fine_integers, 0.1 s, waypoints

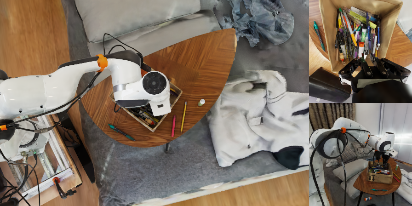R 587 -170 103, 9 5 -99, 87 49 10, 24. Camera 455 -373 1290, 8 16 -98, 88 -48 0
58742,-17016,10342,15577,26659,1410,2362

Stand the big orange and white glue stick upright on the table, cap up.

59456,-16995,7313,15581,26681,1417,2486
